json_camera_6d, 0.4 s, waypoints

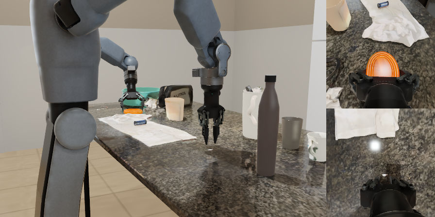R 159 108 1120, 0 99 16, 89 -8 45, 32. L -163 19 1816, 9 92 -38, -98 3 -17, 102. Camera 331, 0 -99 -17
{"right": {"position": [0.159, 0.108, 1.120], "rotation": [-0.452, -0.144, 0.880, 0.892, -0.077, 0.446], "gripper": 0.032}, "left": {"position": [-0.163, 0.019, 1.816], "rotation": [0.148, -0.386, -0.910, -0.984, 0.030, -0.173], "gripper": 0.102}}

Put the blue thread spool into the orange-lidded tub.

{"right": {"position": [0.159, 0.108, 1.119], "rotation": [-0.452, -0.144, 0.880, 0.892, -0.076, 0.446], "gripper": 0.031}, "left": {"position": [-0.162, -0.024, 1.787], "rotation": [0.149, -0.386, -0.910, -0.984, 0.031, -0.174], "gripper": 0.103}}
